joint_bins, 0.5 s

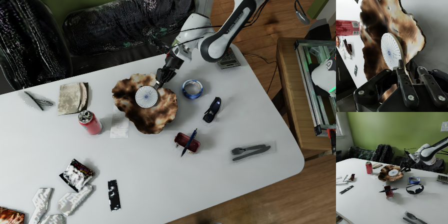R joints -48 76 53 -97 -32 173 -143, 758 70 52, 49 53 -69, -45 -52 -73, 20. Camera 674 623 881, 3 -46 -89, -100 -7 0

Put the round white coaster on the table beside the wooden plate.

128 128 128 128 128 128 128 57
